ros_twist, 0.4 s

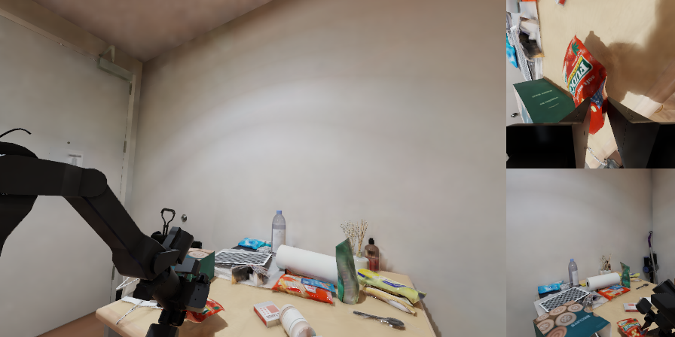R 411 61 73, 67 14 -73, -71 -18 -69, 15. Camera -38 -298 387, 92 37 10, 37 -93 3

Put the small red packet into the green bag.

twist: {linear: {x: -0.043, y: 0.015, z: -0.003}, angular: {x: 0.00, y: -0.04, z: 0.26}}
gripper: {position: 0.000}
